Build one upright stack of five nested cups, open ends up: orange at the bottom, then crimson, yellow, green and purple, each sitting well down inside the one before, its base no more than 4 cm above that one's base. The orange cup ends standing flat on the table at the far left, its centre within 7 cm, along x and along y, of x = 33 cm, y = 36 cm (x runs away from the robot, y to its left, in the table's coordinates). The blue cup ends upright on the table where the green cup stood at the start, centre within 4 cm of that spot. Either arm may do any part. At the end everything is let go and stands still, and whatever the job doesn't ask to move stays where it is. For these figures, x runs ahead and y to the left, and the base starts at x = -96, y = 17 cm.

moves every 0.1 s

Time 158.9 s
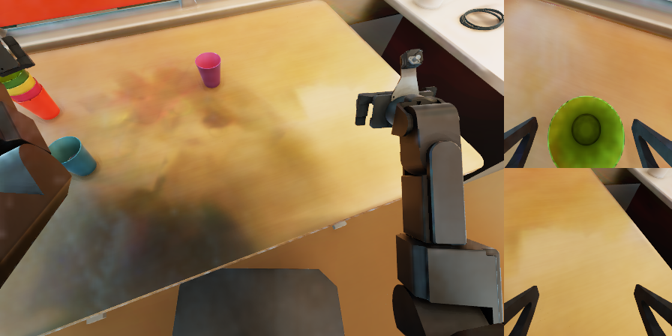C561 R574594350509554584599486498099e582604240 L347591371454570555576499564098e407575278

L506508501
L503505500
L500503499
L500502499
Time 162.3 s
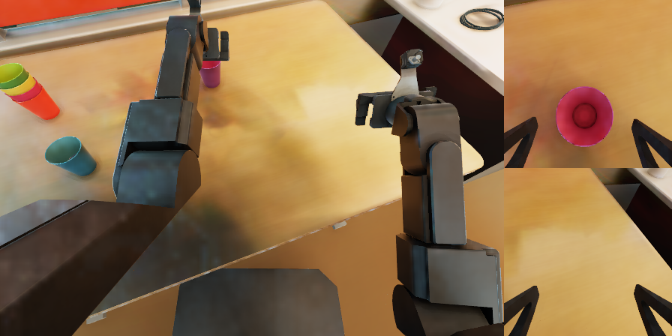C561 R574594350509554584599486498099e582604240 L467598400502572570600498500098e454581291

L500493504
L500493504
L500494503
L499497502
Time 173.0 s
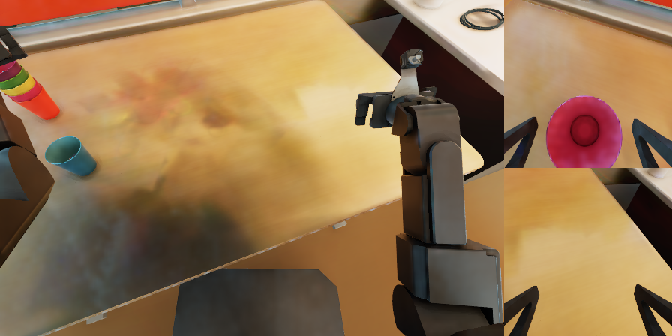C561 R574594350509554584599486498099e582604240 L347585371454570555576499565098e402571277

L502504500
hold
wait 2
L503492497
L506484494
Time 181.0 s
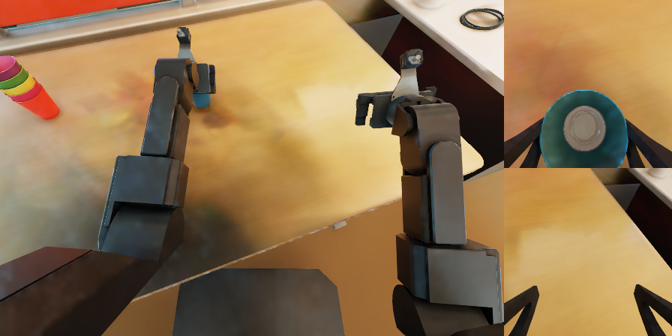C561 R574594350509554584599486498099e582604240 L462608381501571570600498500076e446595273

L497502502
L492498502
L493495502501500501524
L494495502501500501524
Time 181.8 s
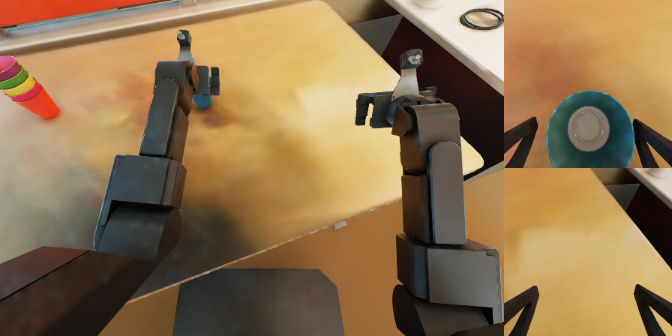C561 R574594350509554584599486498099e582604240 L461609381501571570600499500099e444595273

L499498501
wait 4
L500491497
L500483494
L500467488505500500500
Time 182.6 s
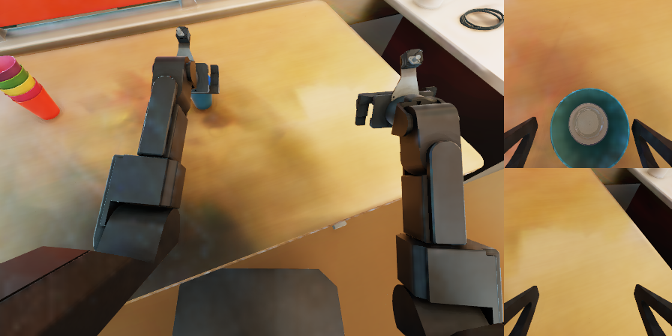C561 R574594350509554584599486498099e582604240 L461607380501572569600499500099e444595273

L499458483508500500500
L499460474512500501500
L499468469514500501500
L500480471510500500500
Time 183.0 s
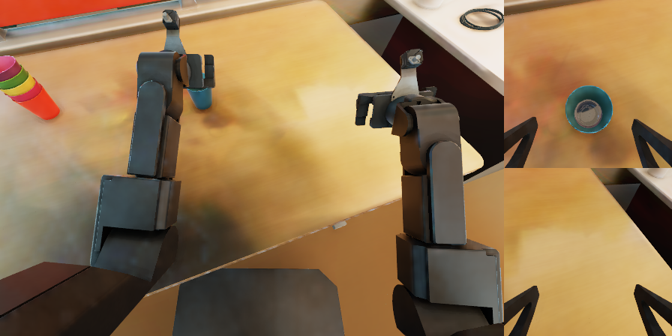C561 R574594350509554584599486498099e582604240 L461591370501561579600499499099e443599266

L499485478507500500500
L499490490504500500500
L499496495
L499501498
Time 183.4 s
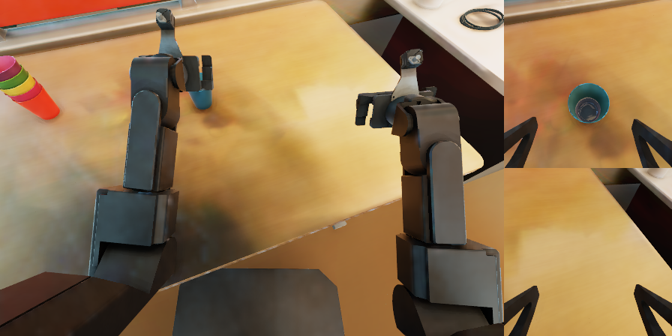C561 R574594350509554584599486498099e582604240 L461588367501557582600499499099e443600262

L499502498
L499502498
L499502498
L499502498
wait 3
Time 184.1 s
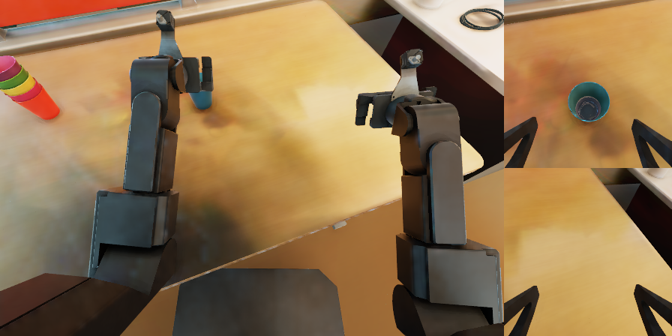C561 R574594350509554584599486498099e582604240 L460588366501558582600499499099e443601262

hold
hold
hold
hold
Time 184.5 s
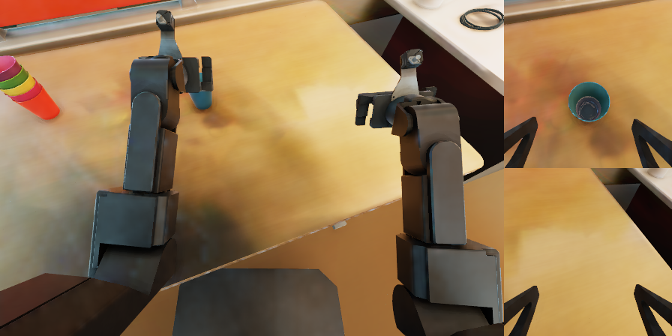C561 R574594350509554584599486498099e582604240 L460588366501558582600499499099e443601262

hold
hold
hold
hold
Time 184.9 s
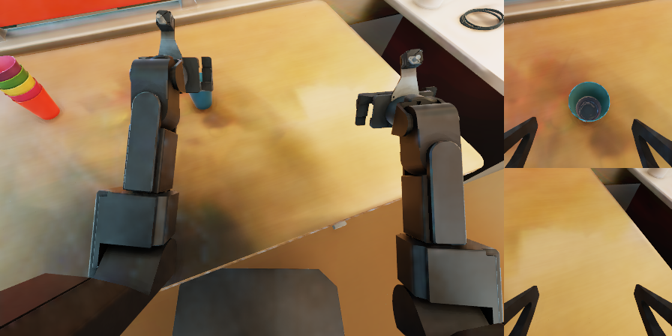C561 R574594350509554584599486498099e582604240 L460588366501558582600499499099e443601262

hold
hold
hold
hold
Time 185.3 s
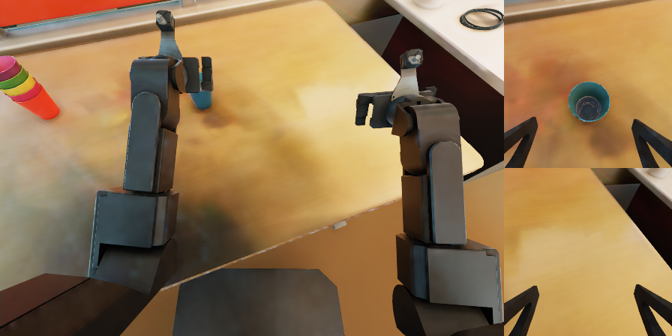C561 R574594350509554584599486498099e582604240 L460588366501558582600499499099e443601262

done
